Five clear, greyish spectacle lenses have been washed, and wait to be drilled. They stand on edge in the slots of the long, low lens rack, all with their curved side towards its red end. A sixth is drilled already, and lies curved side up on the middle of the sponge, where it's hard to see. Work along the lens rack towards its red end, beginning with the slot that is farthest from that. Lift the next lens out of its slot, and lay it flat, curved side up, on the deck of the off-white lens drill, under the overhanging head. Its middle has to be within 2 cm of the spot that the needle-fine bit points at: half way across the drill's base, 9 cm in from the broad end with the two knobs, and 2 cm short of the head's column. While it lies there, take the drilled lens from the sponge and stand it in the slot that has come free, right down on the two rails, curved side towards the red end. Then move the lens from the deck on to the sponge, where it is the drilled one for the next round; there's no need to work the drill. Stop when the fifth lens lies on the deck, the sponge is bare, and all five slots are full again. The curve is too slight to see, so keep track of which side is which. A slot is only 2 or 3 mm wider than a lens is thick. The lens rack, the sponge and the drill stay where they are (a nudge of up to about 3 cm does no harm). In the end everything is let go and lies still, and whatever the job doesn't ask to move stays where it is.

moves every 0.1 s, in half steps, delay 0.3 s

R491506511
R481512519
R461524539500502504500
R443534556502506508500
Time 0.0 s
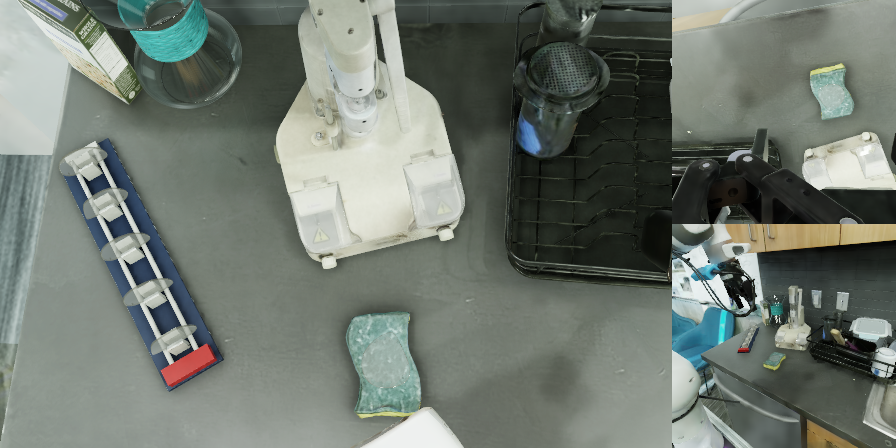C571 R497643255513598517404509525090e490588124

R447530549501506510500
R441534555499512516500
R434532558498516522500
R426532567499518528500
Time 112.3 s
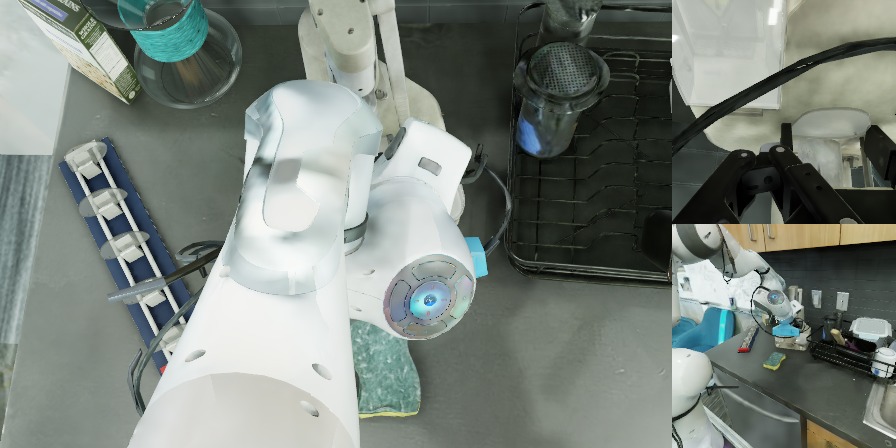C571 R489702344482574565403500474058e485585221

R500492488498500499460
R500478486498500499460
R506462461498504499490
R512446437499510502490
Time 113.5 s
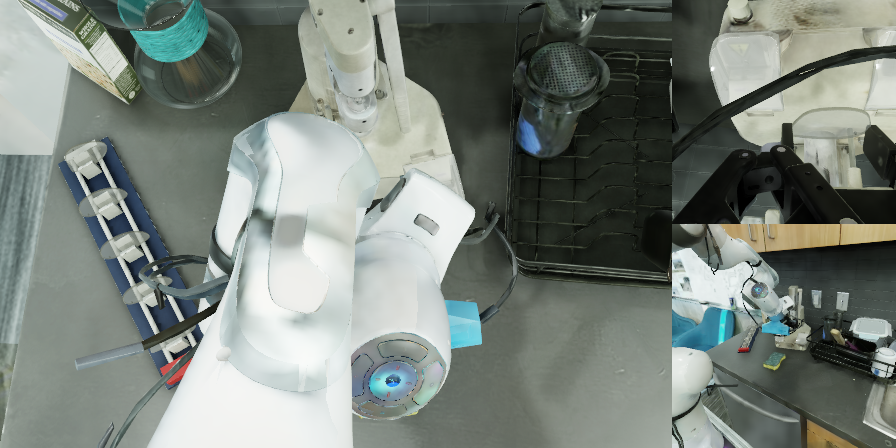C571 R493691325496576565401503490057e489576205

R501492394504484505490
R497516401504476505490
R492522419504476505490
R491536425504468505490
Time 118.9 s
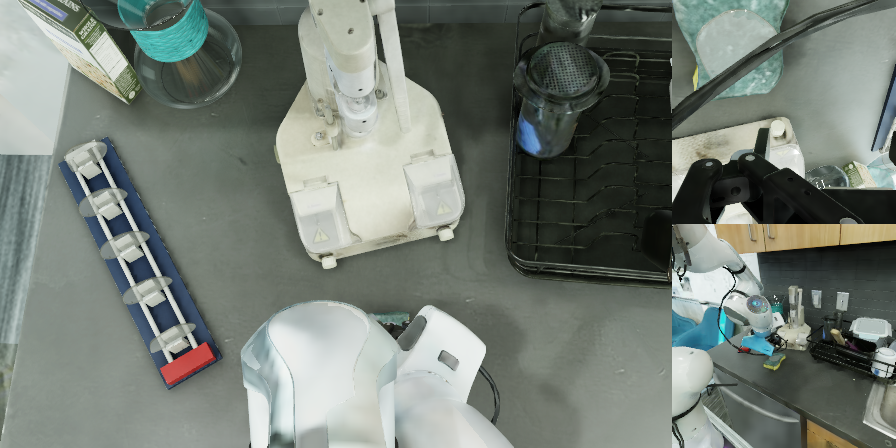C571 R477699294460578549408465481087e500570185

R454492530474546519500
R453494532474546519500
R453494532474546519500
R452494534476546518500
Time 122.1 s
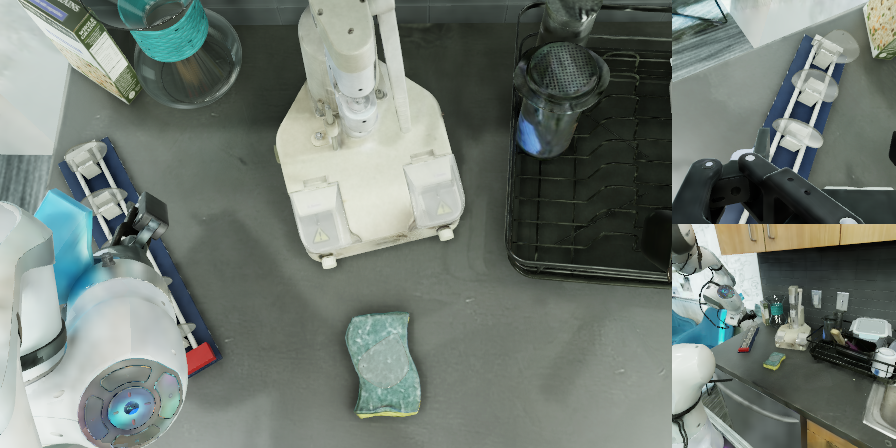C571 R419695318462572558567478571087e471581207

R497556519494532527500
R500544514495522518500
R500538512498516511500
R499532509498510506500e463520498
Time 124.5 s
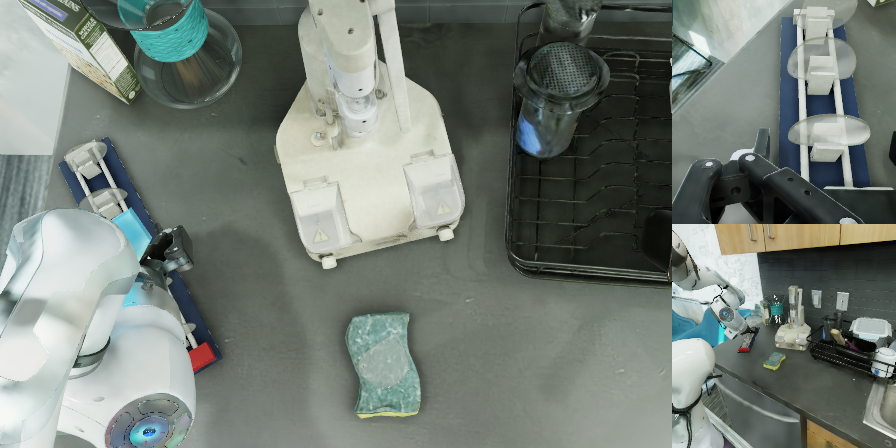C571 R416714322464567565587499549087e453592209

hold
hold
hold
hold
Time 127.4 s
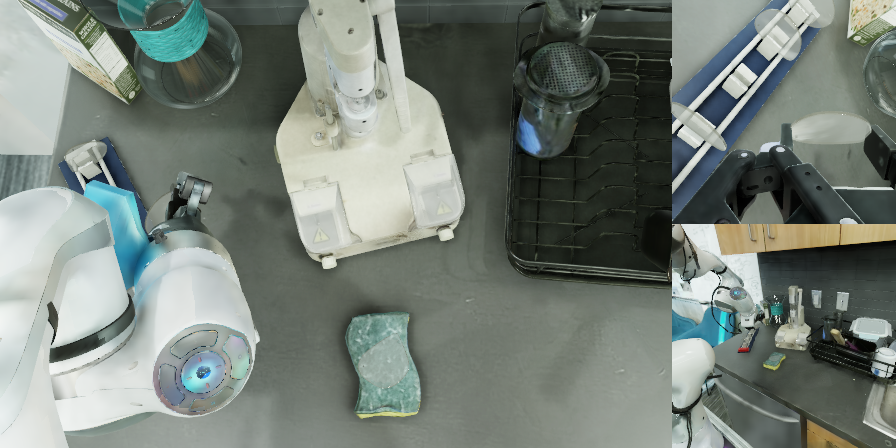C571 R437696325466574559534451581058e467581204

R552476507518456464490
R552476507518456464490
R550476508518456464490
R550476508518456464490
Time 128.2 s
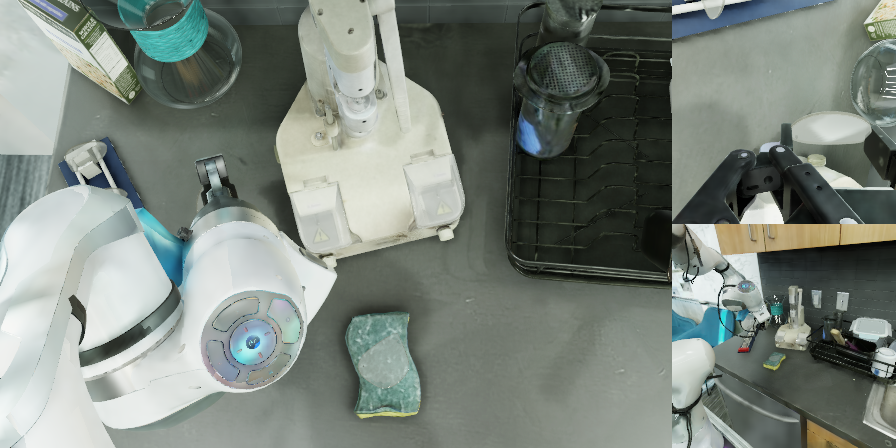C571 R452694328472577557479437575058e472579203

R553480510520454465490
R552480512520456465490
R552482512518456464490
R551482514518456464490
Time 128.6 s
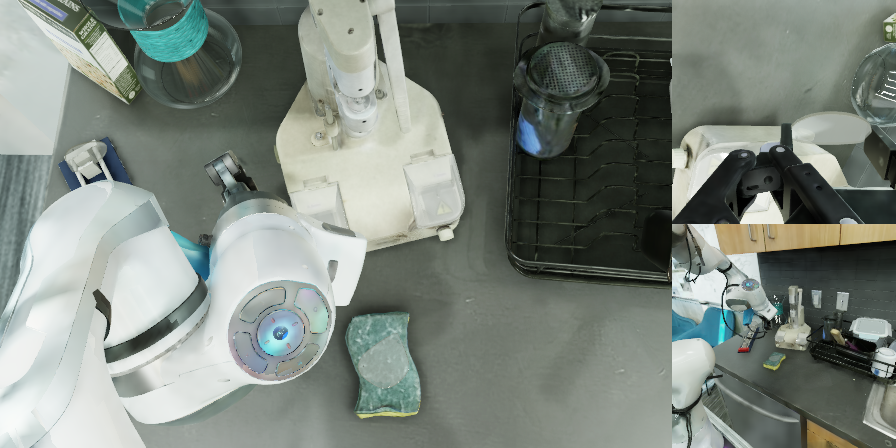C571 R459693329474578557452439563058e474578204

R551482514518456464490
R551484514518456464490
R553486513518456464490
R552486515518456464490
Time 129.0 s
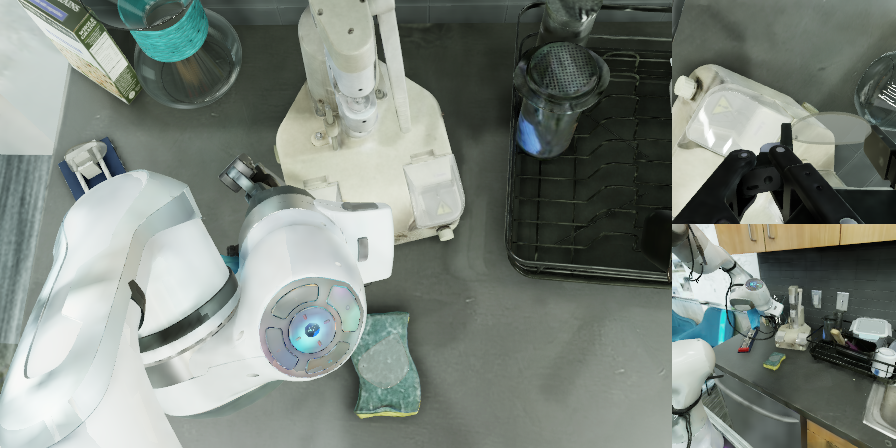C571 R467693330477579557430446546058e476578204

R552488515520456465490
R551488516520456465490
R550488518520458465490
R551490521520458465490
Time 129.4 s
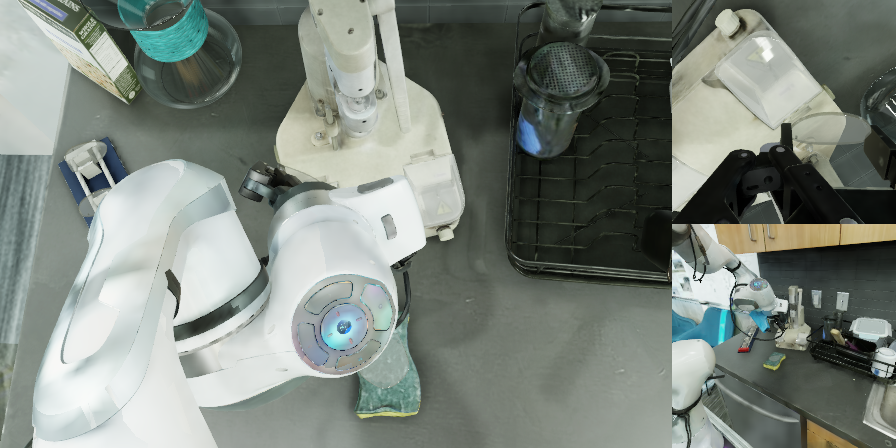C571 R475693331480579558412459525058e477578205

R550492525521458464490e514504516
R550494530521460464490e509506520
R551496535523460465490
R541500550522462466490
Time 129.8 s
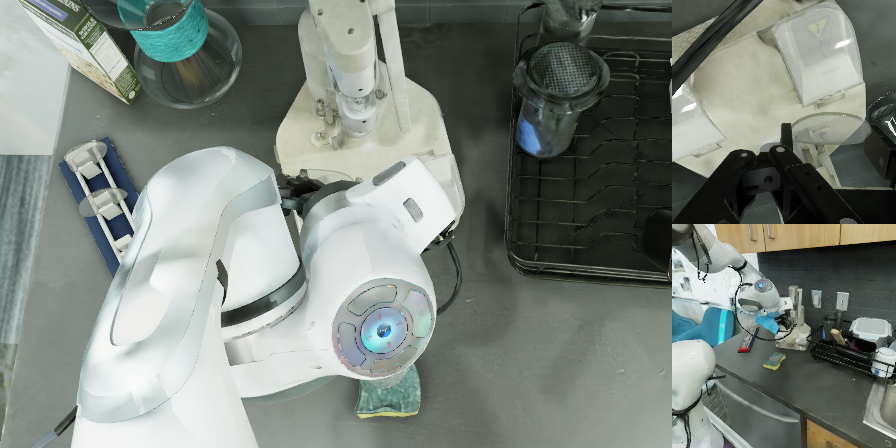C571 R482693331481578559403475502058e479578206

R533506559519468470490
R522510559515478476490
R511518557512486481490
R505522555509492487490
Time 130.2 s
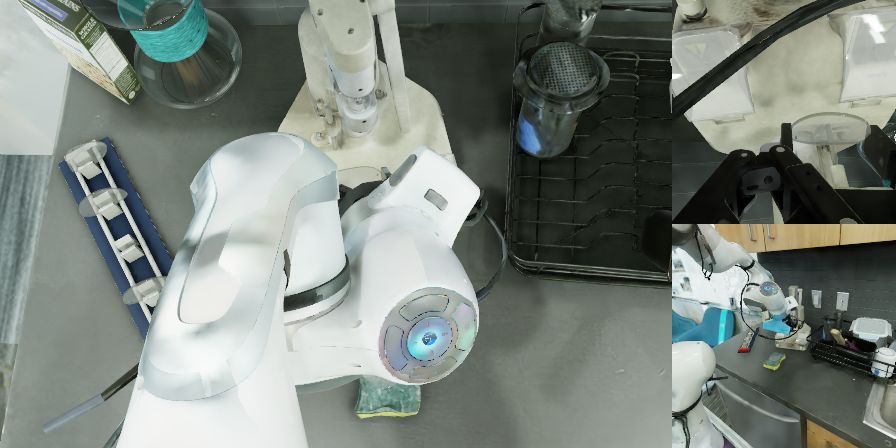C571 R488694333480576562402490481058e480578208

R501522553508496488490
R503516547508498491490
R505514544507500493490
R506514539508500495490
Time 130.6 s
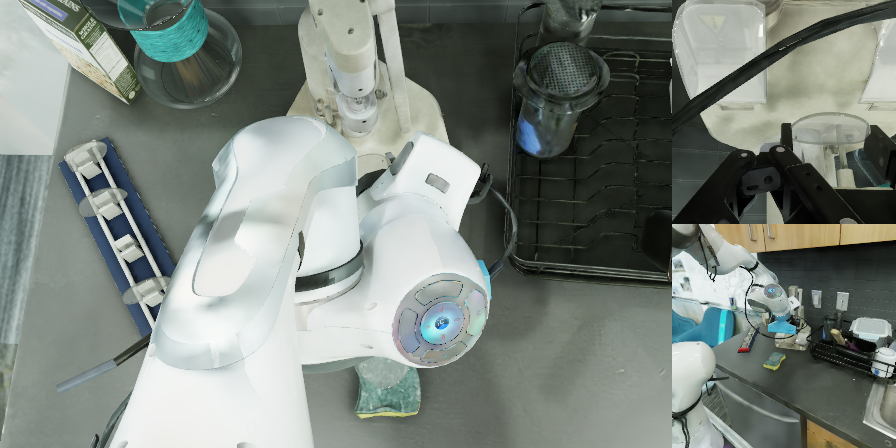C571 R489697337480576562403496474058e477581211

R505512537508500495490
R507512533508500495490
R507510533508500495490
R506508532508500495490
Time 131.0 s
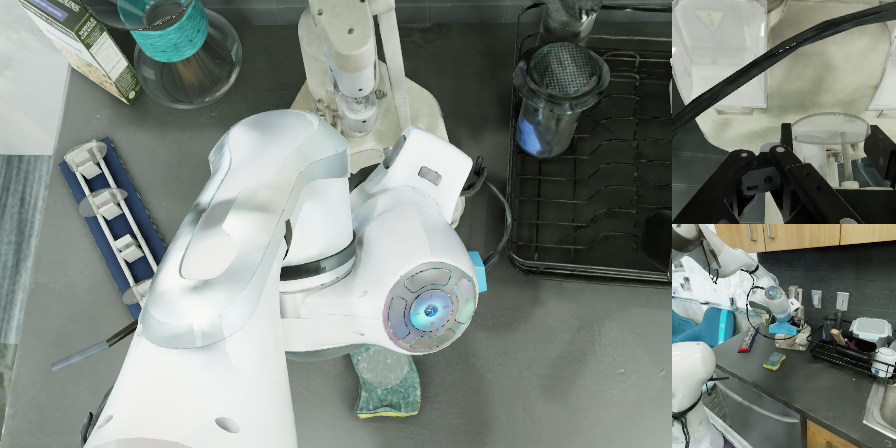C571 R488699339481576562403497474058e474583214

R506506532508500495490
R505504529507500497490
R505502529507500497490
R506500528507500497490
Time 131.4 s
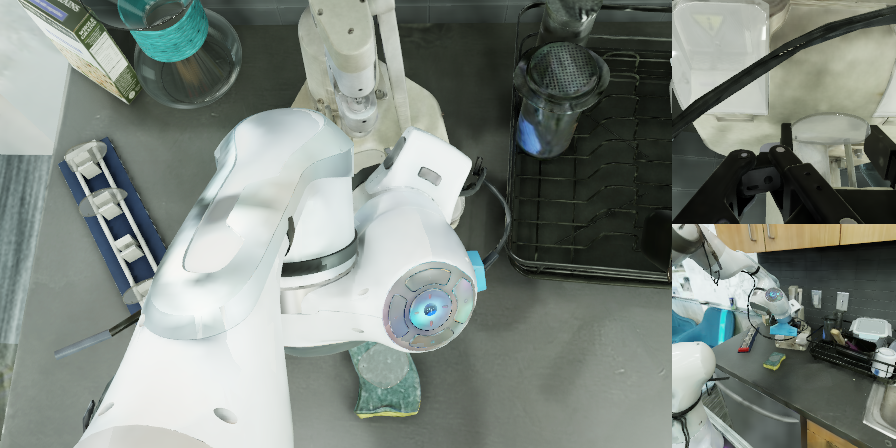C571 R489701340482576562403498474058e473584215

R506498528507500497490
R506498528507500497490
R505500525507500497490
R504502517
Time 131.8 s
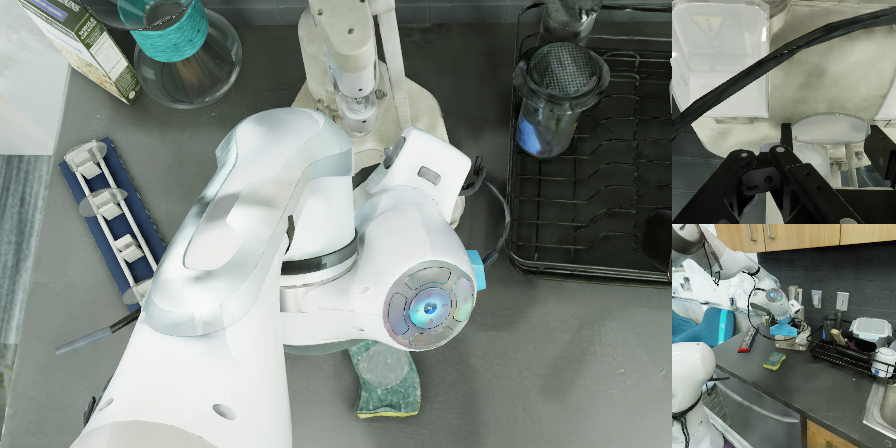C571 R489701340482576562403498474058e472585216

R502504508
hold
hold
R499496497
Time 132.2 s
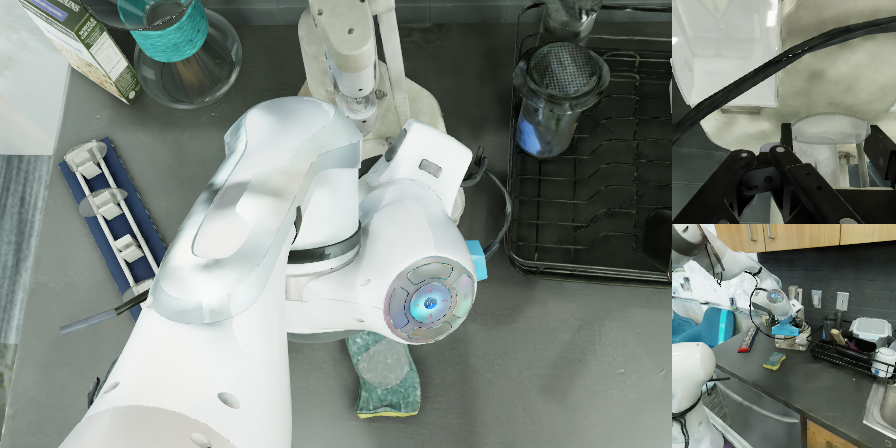C571 R489701344483574564403500474058e472586218

R500494496
R500494496
R500494496
R500494496
R500494496
R500494496
R500494496
R500494496
R500496496
R500496496
R500500496
R500502493
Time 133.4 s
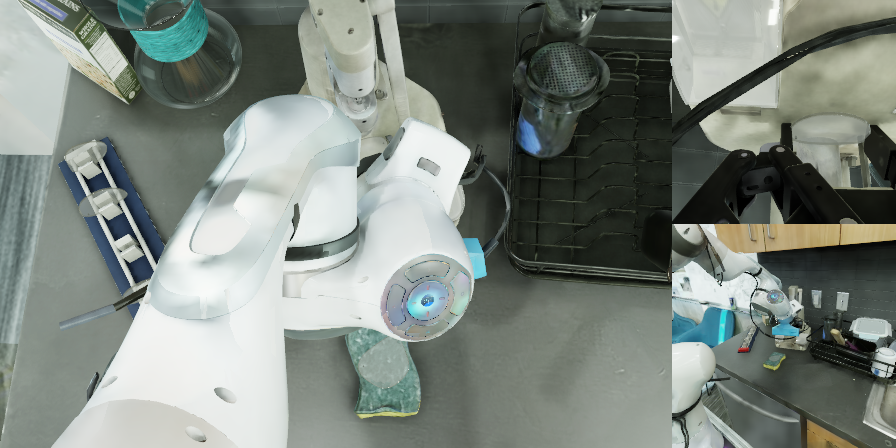C571 R489701344483574565403500474058e472587218

R499502494
R500502496
hold
hold
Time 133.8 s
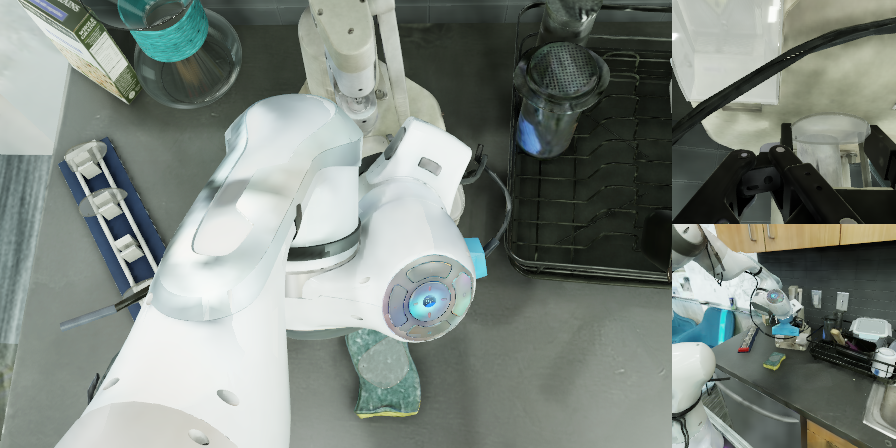C571 R489701344482574565403500474058e472586218

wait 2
R498500499498500499524
R498500499498500499524
R498498499498500499524
R498498499498500499519
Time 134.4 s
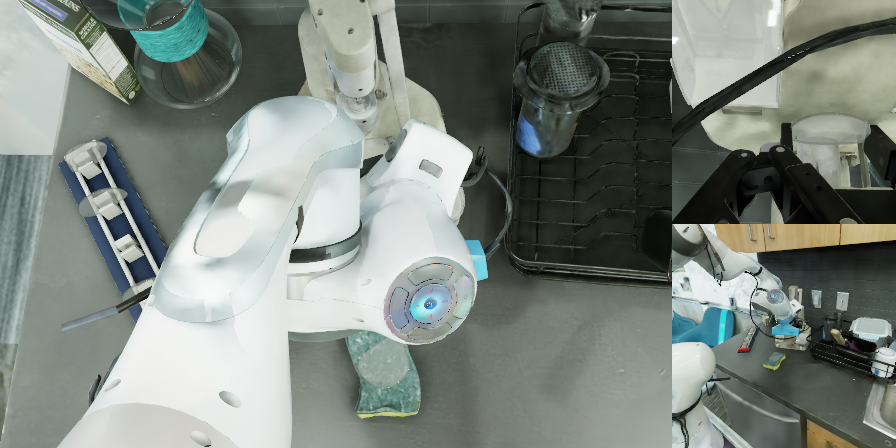C571 R489701343482574565403500474058e472586218

R500488496498500499505
R501476491
R504462467500498500500
R508452443499496502500
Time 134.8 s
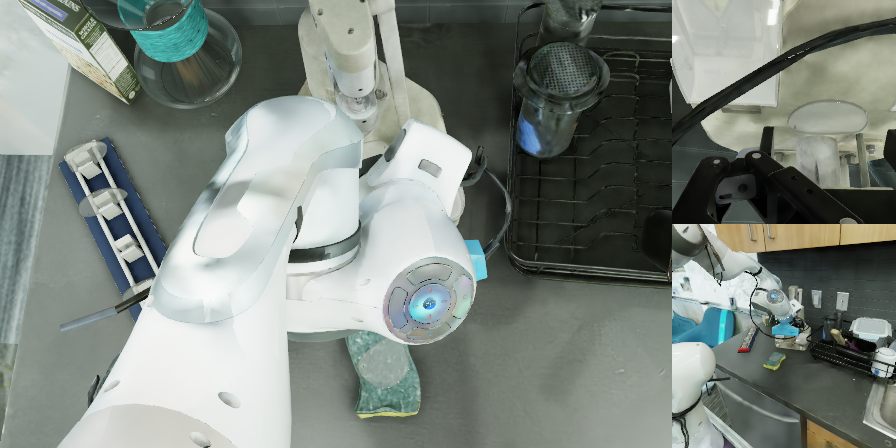C571 R489700343483574565403500474082e473585217

R508464417498490503500
R505478399498484503500
R503490392500480504500
R501500391501478503500
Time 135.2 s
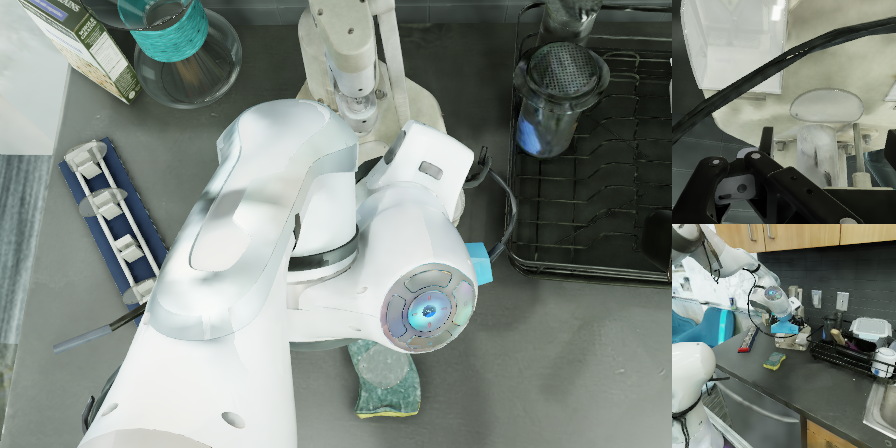C571 R491696339483575564404502473082e477582212

R500506393501478503500
R497506401501480503500
R496508402502480504500
R497508405502480504500
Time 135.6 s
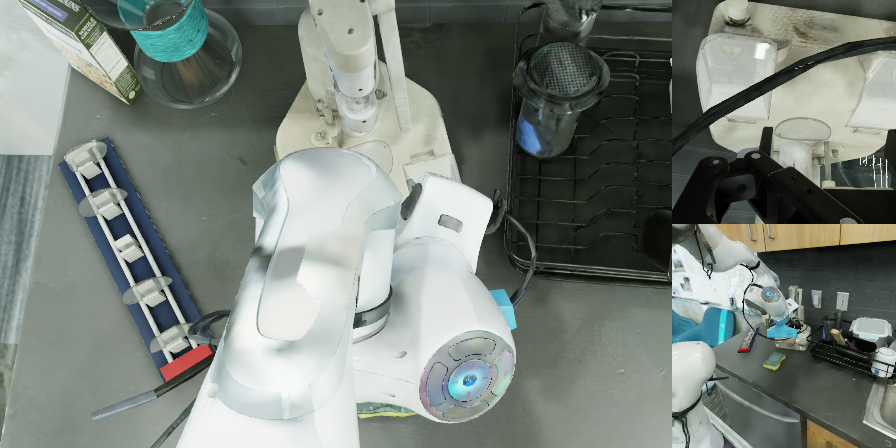C571 R492697323477575561407501464082e487575203

R497504420503482502500
R499504421505484503500
R501506420505484503500
R506502439505488503500
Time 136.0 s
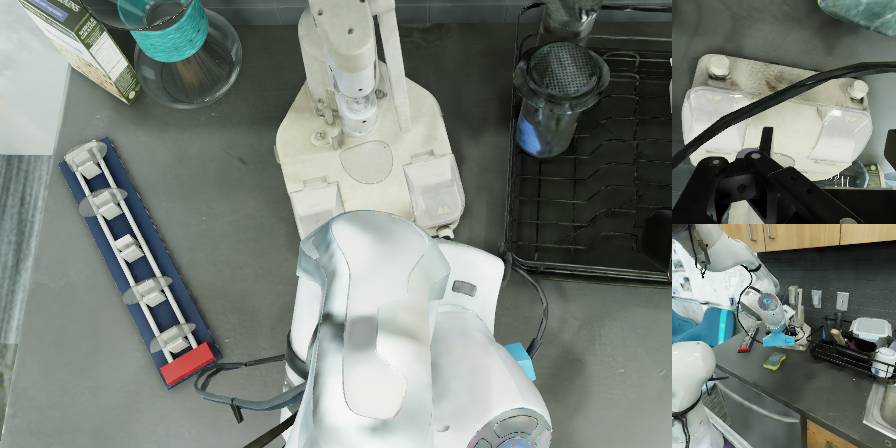C571 R491700308470576558411500454082e497572196

R510504440505488503500
R512506441505488503500
R512500460504490500500
R510508466506490502500e518498476
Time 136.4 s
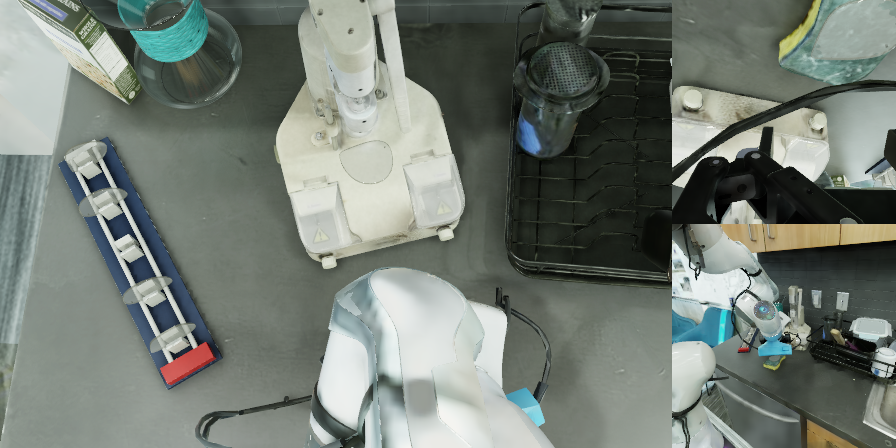C571 R490704297465576555415499447082e505571190

R510514473506490502500
R511512483504492500500
R512520493
R508522505
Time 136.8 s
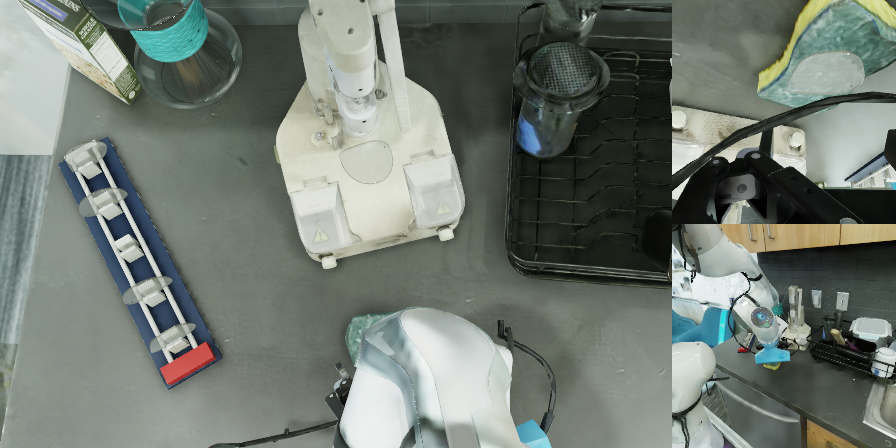C571 R490707289462575553418499442082e509571186

R509524513
R514524516
R518528516
R521528518
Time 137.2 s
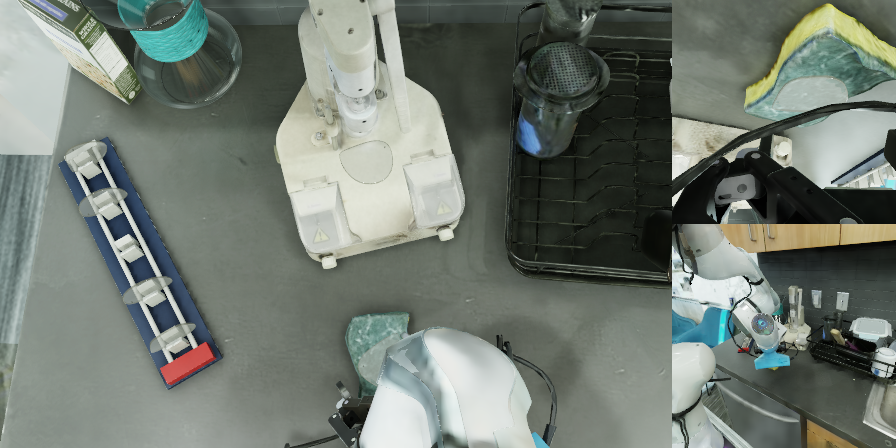C571 R489709286459574553420499440082e509571186

R522528521
R523524524
R524524525
R525522528502504497500
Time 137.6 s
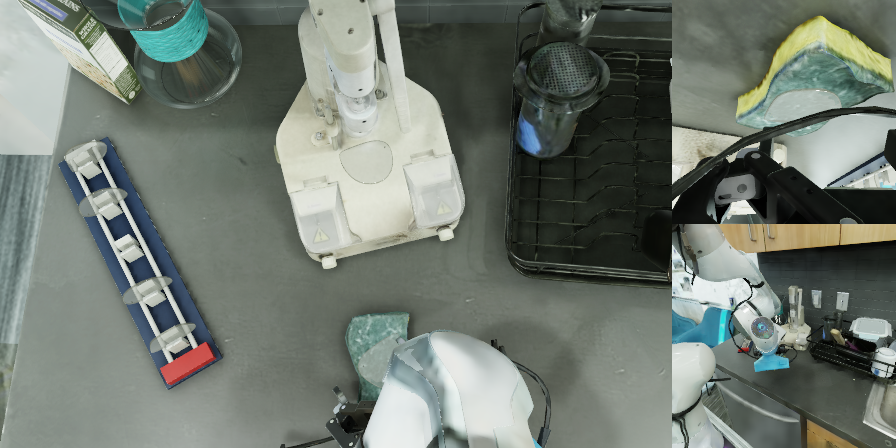C571 R489712285458575552421498439082e506571189

R525516528504504498500
R526512531504506498500
R527508529503506495500
R526506531503506495500
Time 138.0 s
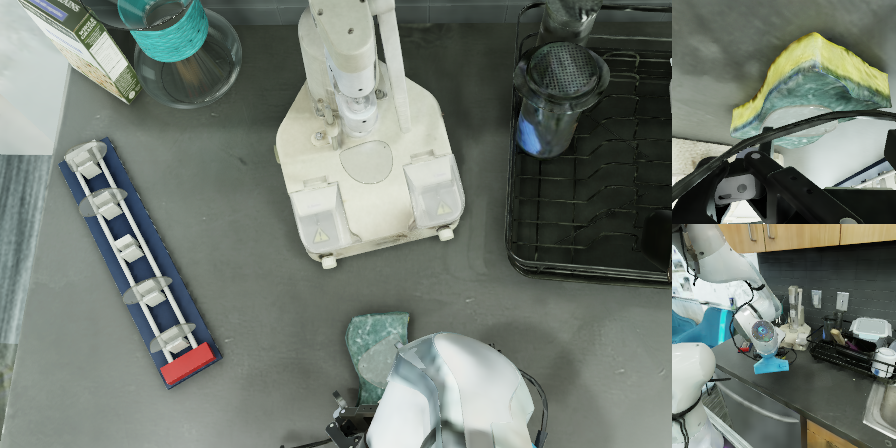C571 R488714284458575551421498439082e504571191

R526504531503506495500
R526504531502506497500
R523506524
R515508517
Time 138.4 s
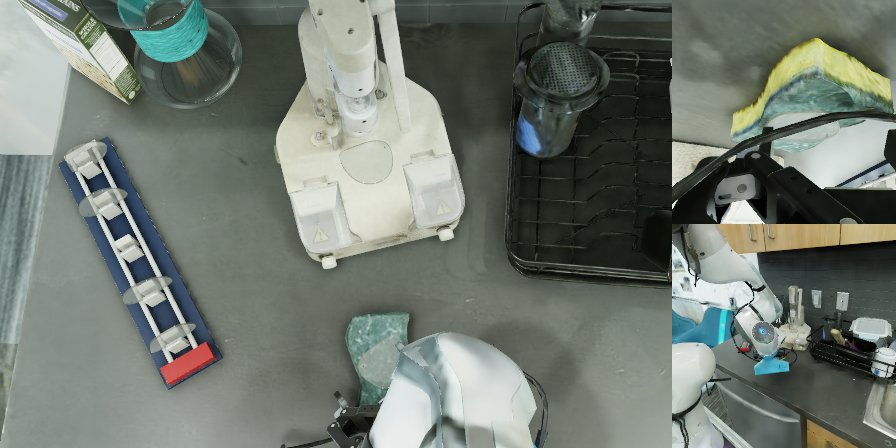C571 R489715285458574552421498439082e502572193

R507508507
R500504500
R497500498
R493496496
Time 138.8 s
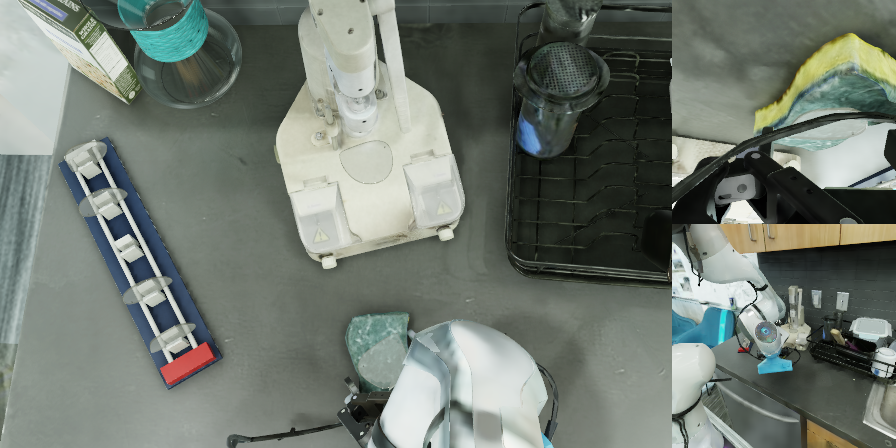C571 R492715288460575554419500441082e500572195

R492494497
R492494497
R495494497
R497494498
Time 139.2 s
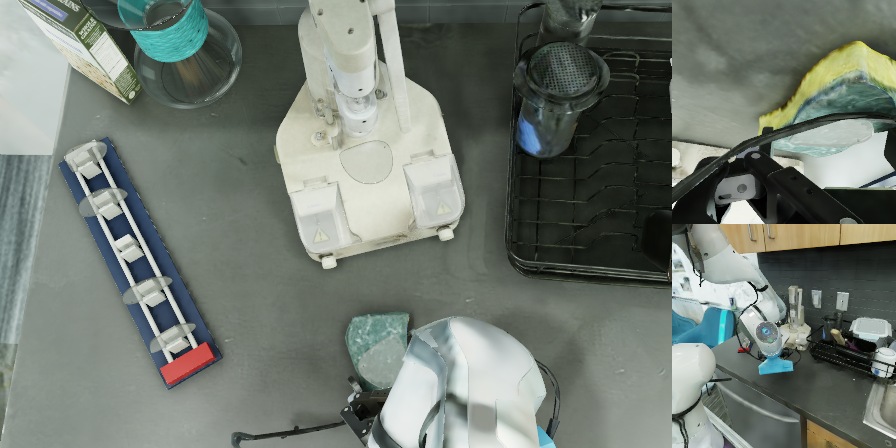C571 R492716288461575553419500441082e499572196

R498494499
R499494497
R498494499
R498494499
R499494497
R499496497
R500498496
R502500494
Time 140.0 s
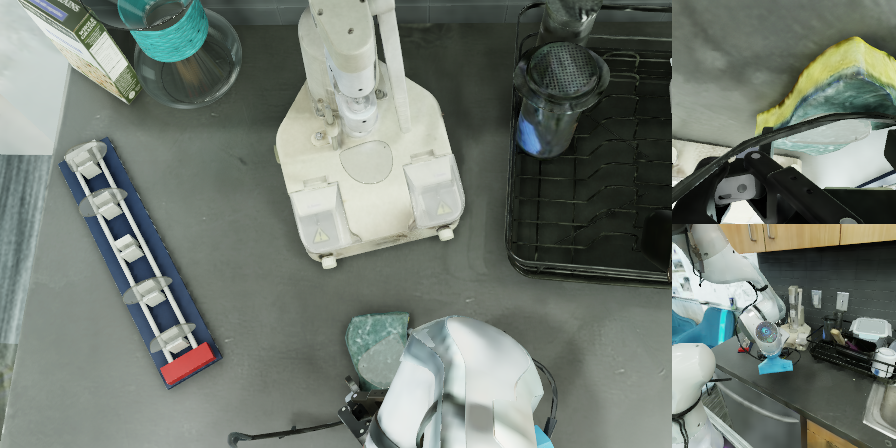C571 R492716289460575553420500440082e499572196

R500502493
R500502496
hold
hold
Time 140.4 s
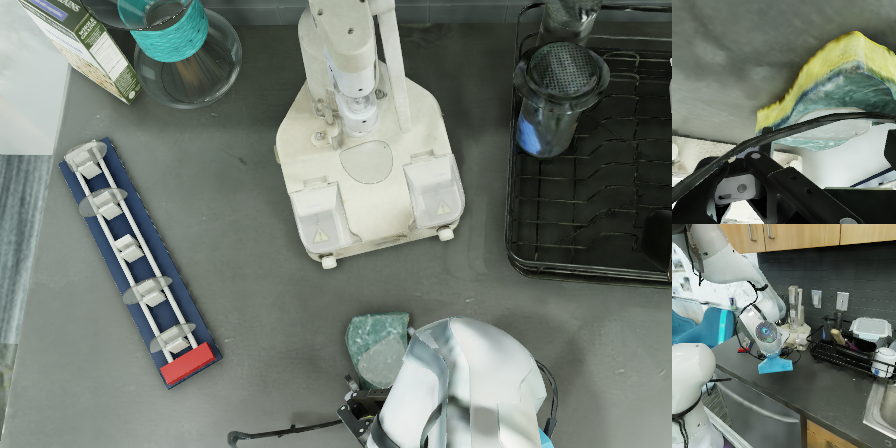C571 R492715288460574554419500441082e500572195

hold
R500502500500498500493
R499504502500498500493
R497504501500498500486
R497506501500498500492
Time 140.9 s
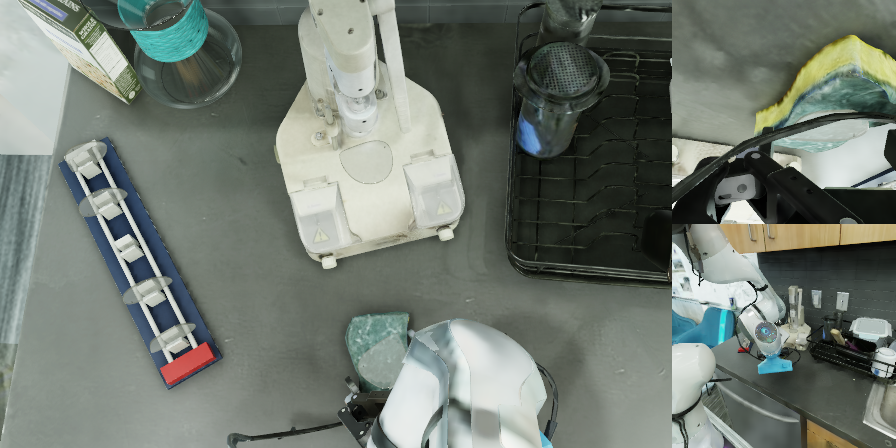C571 R492715288460575554419499441082e500572195

R497506501500498500485
R497506501500498500492
R499506502500498500493
R499506502
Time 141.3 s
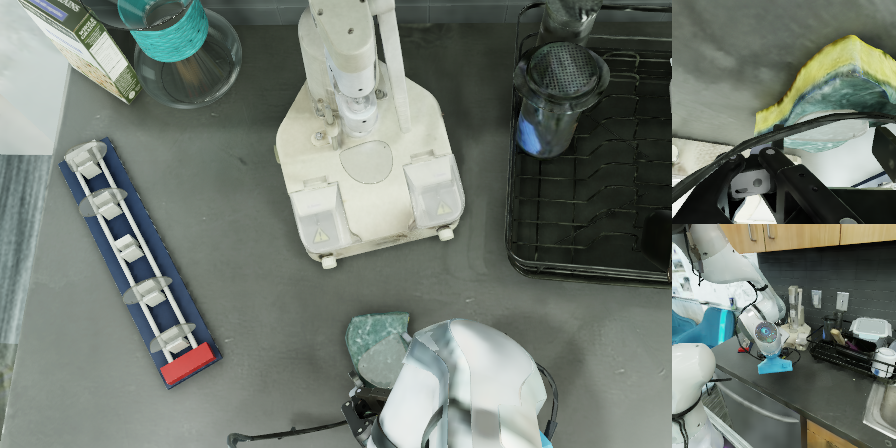C571 R492715288460575554419499441067e500572195

R499506502
R499506502
R500506500
R502506501
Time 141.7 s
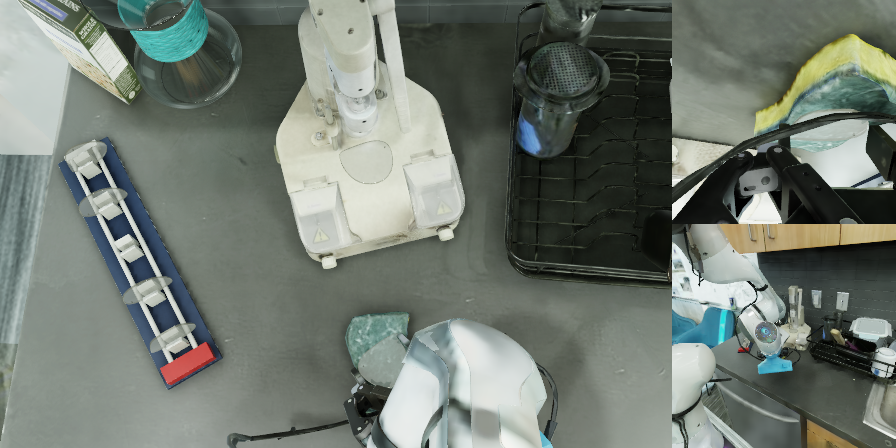C571 R492715288460574554419499441060e500572195

R503506499
R504506500
R504506500499500497491
R503504502499500497491
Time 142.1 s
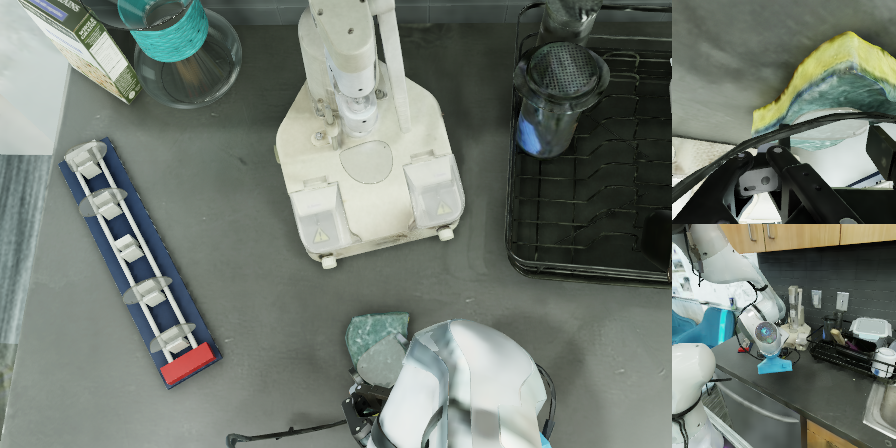C571 R491715288459574554420499441060e500572195

R503502502501500498492
R502500504501500498495
R502498504501500498495
R502498504501500498495
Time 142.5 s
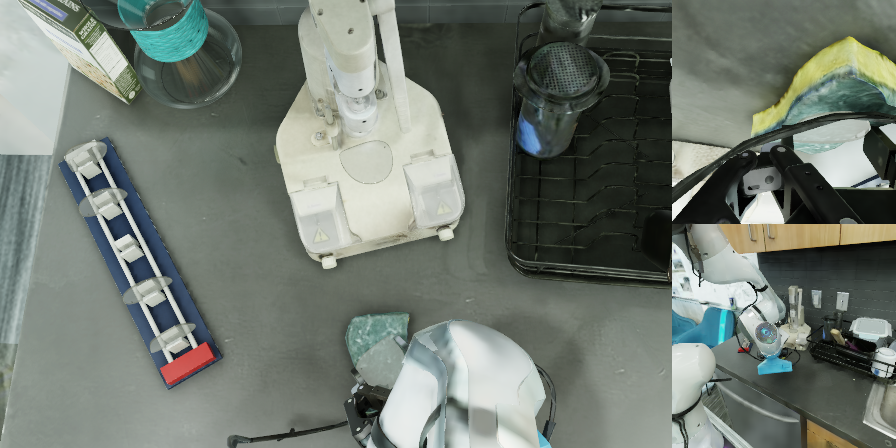C571 R491716288460575553420499440056e499572195

R502498504
R502498504
R502498504
hold
R502500501500502500460
hold
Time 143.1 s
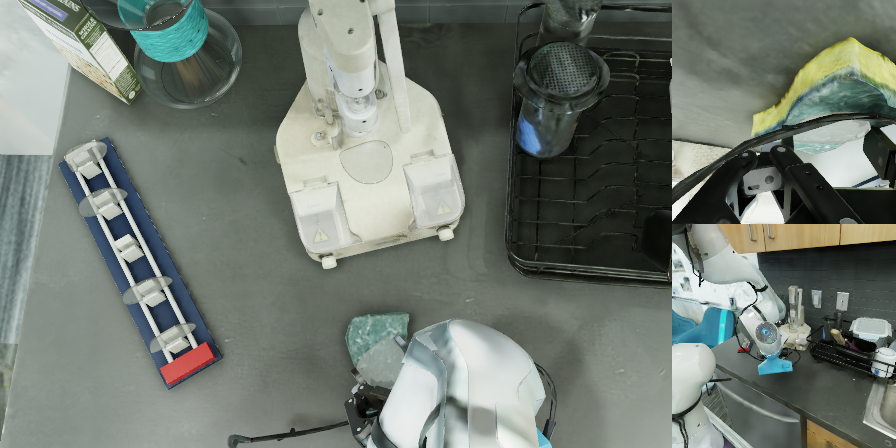C571 R491716288460575553420500440056e499572196

R501484498
R501468498
R496438500
R486410500498502506490
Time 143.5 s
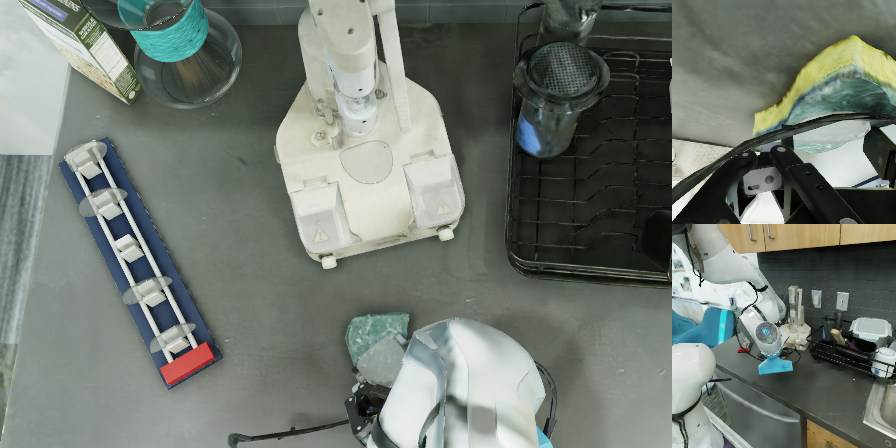C571 R492716288460575553420500440056e500572195

R454406509491512521490
R426412519487522535490
R418434516483528541490
R423456512479530541490
